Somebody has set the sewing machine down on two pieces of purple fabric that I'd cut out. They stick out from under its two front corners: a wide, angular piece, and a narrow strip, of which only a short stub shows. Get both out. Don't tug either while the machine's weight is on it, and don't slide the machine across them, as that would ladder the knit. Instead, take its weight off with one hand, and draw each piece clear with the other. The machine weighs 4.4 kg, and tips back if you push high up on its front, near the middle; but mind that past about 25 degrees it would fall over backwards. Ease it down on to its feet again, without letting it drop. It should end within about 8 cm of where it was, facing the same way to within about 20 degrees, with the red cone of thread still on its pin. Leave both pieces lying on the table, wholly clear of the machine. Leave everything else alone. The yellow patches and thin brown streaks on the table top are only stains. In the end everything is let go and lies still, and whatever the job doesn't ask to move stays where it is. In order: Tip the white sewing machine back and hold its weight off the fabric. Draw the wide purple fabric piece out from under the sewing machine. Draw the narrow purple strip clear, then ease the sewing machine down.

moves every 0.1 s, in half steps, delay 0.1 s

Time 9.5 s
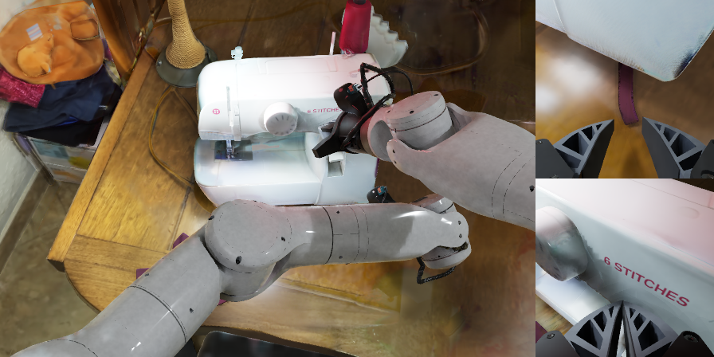C560 R525691385457571555580501560000e591612290 L549742363477588543588500548036e491661315

R506500507 L488528521
R505500505 L489530517
R505500505 L493530507
R506500507 L498522500
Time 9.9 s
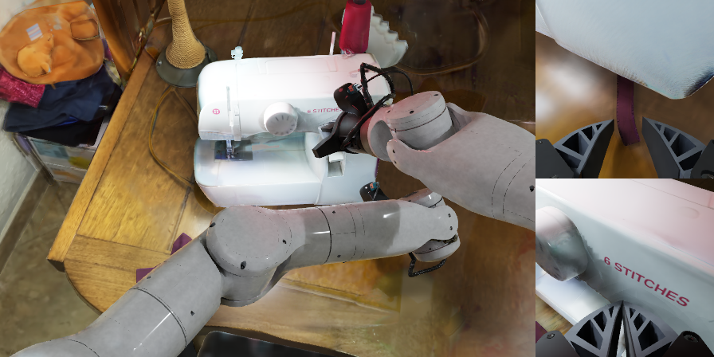C560 R525691385457571555580501560000e591612290 L547747367477588543588500548036e492663314

R506500507 L499518496
R505500505 L501512496
R505500505 L501512496
R506498507 L502506498500500500464
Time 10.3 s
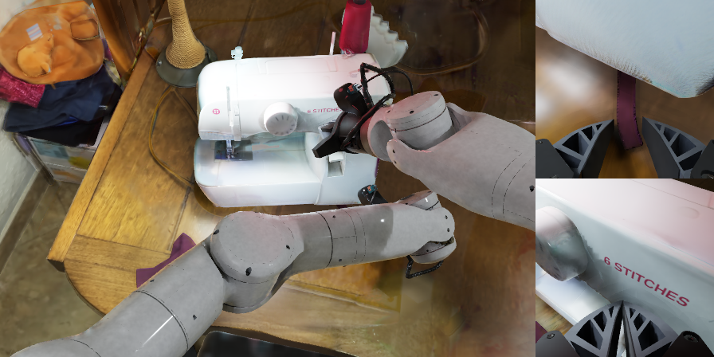C560 R525691385457571555580501560000e591612290 L547749367477588542588500548036e493664313

R506500507 L501504496500500500464
R505500505 L501502496500500502478
R505500505 L501502496500500502491e506492499
R506500507 L503496487498500500492e501486506
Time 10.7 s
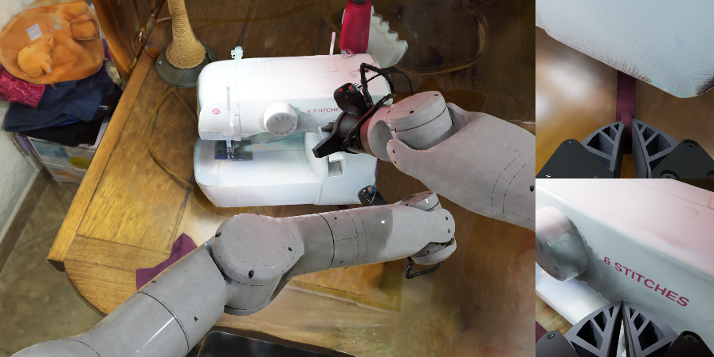C560 R525691385457571555580501560000e591612290 L547749367476587543587500549009e493664313

R506500507 L508488478496500499492
R505498505 L512488461495500497492
R505500505 L518490447495500497492
R506500507 L524498436493500497492
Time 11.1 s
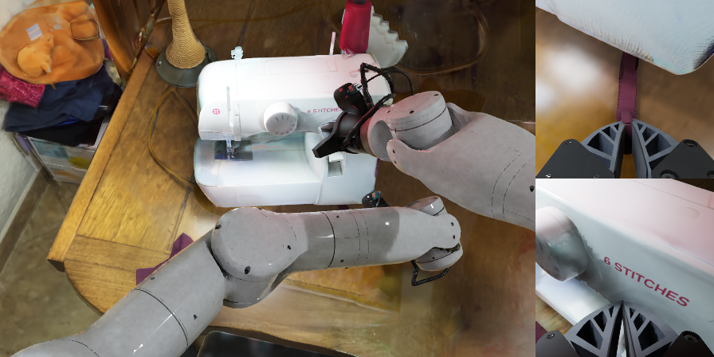C560 R525691385457571555580501560000e591612290 L550748359478589540588500548009e493662314

R506500507 L526500436493500497492
R505500505 L527504431491502498492
R505500505 L526506429491502498492
R506500507 L521506443493500497492
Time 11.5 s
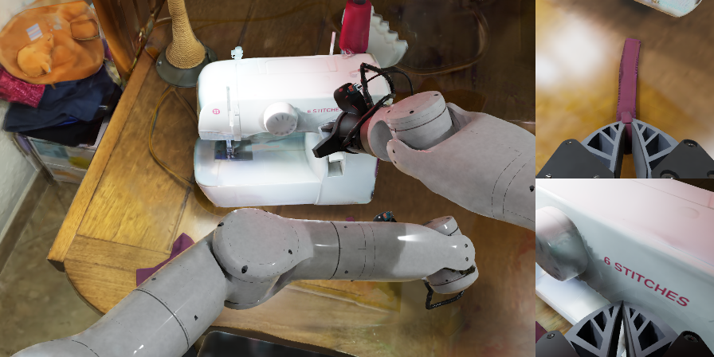C560 R525691385457571555580501560000e591612290 L554748347480591537588500548009e493662313

R506500507 L515506456
R505498505 L505504476
R505500505 L502502487
R506500507 L499502496
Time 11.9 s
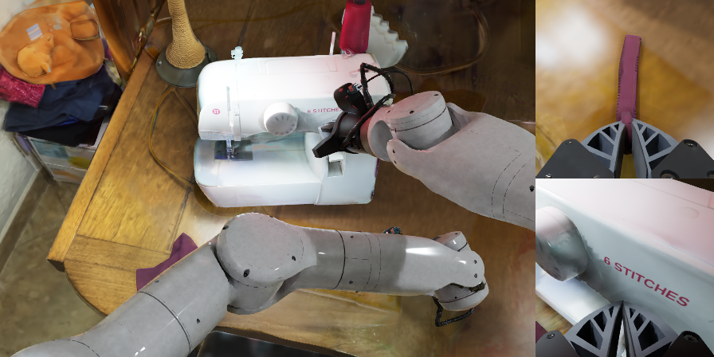C560 R525691385457571555580501560000e591612290 L557748342481592535588500548009e495662312

R505500505 L499502496
R505500505 L499502496
R506500507
R505500505
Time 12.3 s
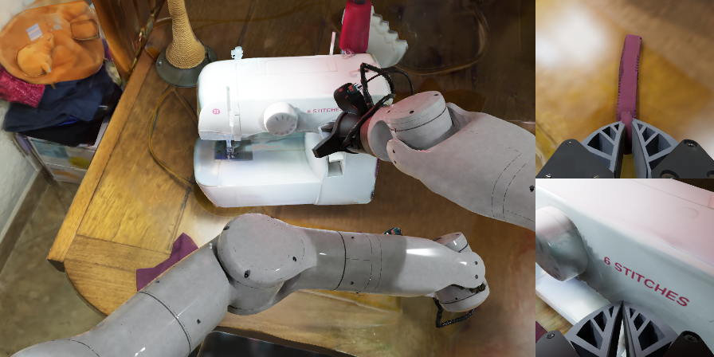C560 R525691385457571555580501560000e591612290 L557748342481592535588500548009e495662312

R505500505
R506500507
R505500505
R505500505
R506500507
R505500505
R504500501 L498498500498500498528
R504502499 L498496500498500498528
R504506491 L489476504500504500521
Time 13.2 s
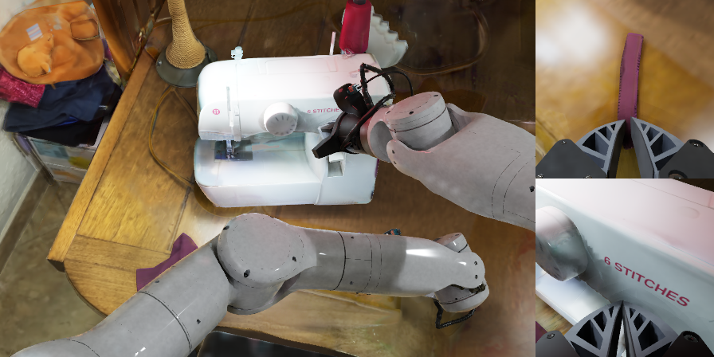C560 R525691385457571556580501560000e592612289 L556748342481592534588500548032e493661313

R505506487 L480458504502508500500
R507508484 L445448509502514500500
R508506488 L411448514502518500500e402438581
R508506488 L388456519502520500500e383432577
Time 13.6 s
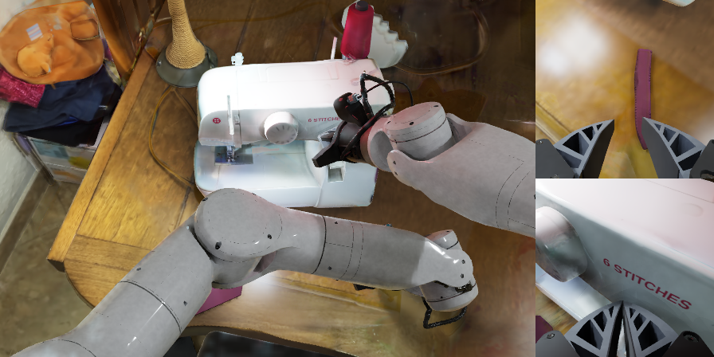C560 R525693381457572555580501561000e593612288 L547740340484592535592501540035e482656322

R508504490 L382460522504522499500
R508504490 L379470517502520500500
R509502492 L378474515502520500500
R509500494 L378478515502520500500
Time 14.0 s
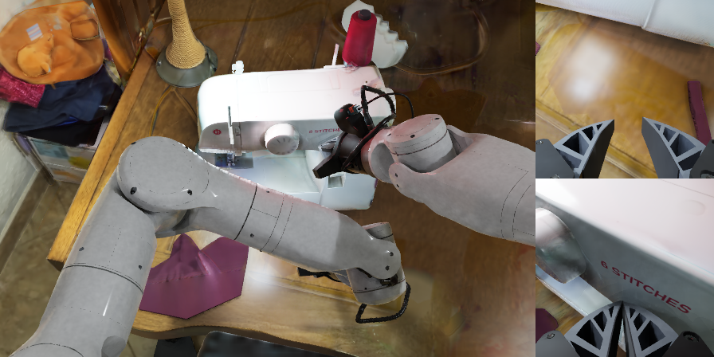C560 R525695377457572554579502561000e595612286 L523734343490592538597500525035e458645332

R508496498 L378478513502520500500e375444505
R508494500506502501500 L378478511502518500500e374442493
R508492500506502501500 L378474513502518500500
R509494492 L382476512502518500500
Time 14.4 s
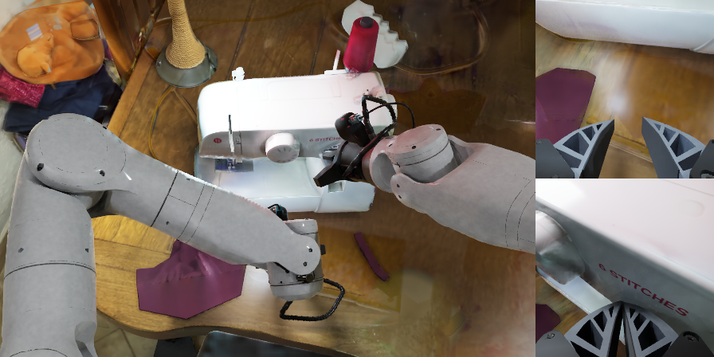C560 R526696375457571556580501560000e597612285 L500731344496592540599500510035e433637331

R505496485 L386478509502518500500
R509496463500500500514 L414482507500512500500
R514492448500500500507 L438486507500506498500
R532480438500500500540 L473490506
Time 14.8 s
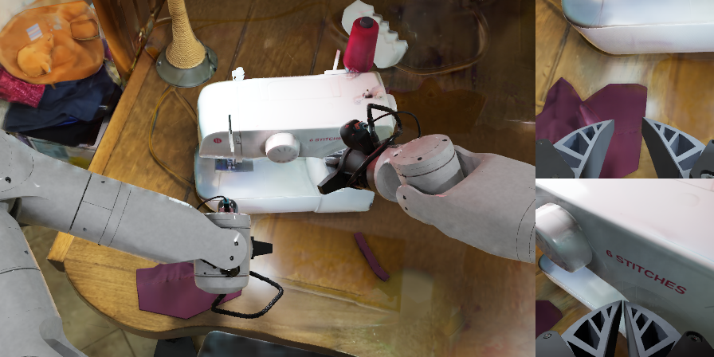C560 R527695369457571556580500560008e601611279 L482728346499591540600501500035e414632325

R548470435500500500540 L490496500
R546468456500502500540 L502496500
R534474475500500502540
R516486491502500502538e517512474
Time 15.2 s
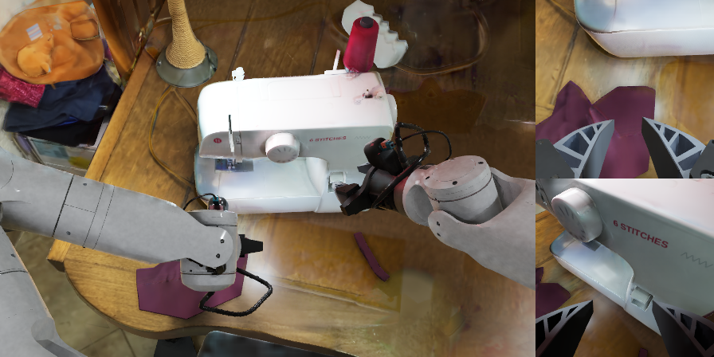C560 R535689360457571556580500560066e607611269 L480727346499591541600501500035e410631322

R507496496500502500523e510512490
R500500498500500500507
hold
hold
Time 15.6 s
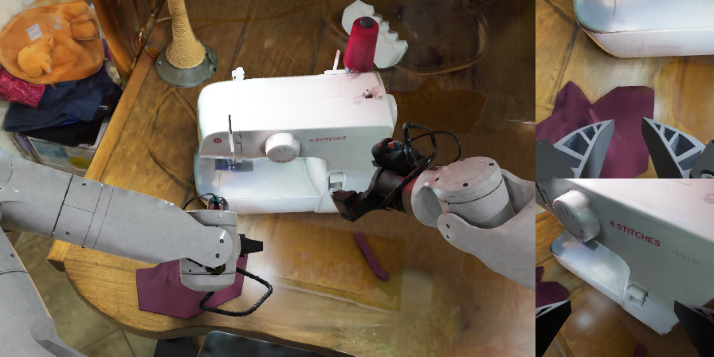C560 R537689359458571557580499560089e609612266 L481727346500591541600500500035e410631322

hold
hold
hold
hold
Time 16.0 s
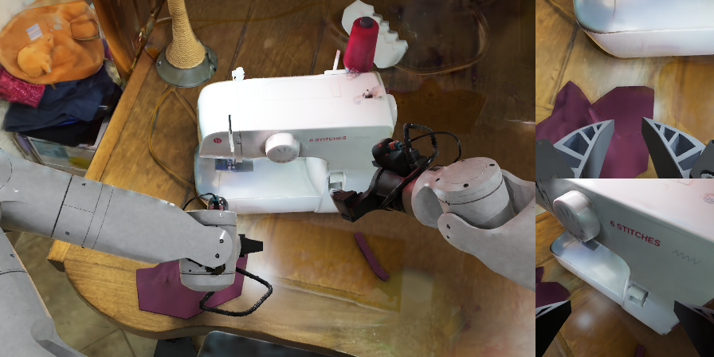C560 R537689359458571557580500560089e609612266 L481727346500591541600500500035e410631322

hold
hold
hold
hold
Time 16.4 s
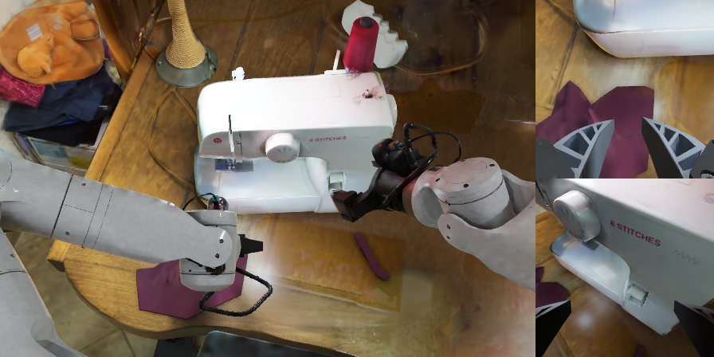C560 R537689359458571557580500560089e609612266 L481727346500591541600500500035e410631322

hold
hold
hold
hold
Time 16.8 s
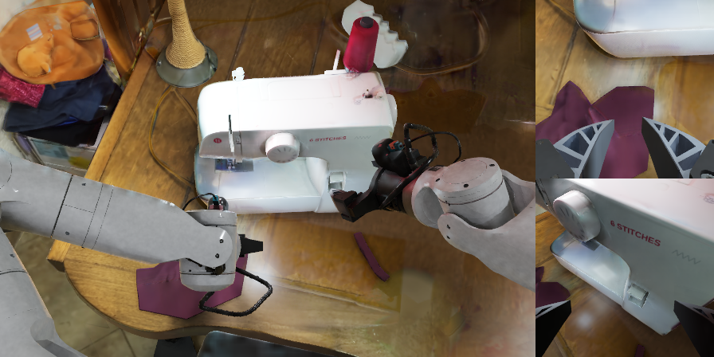C560 R537689359458571557580500560089e609612266 L481727346500591541600500500035e410631322

done
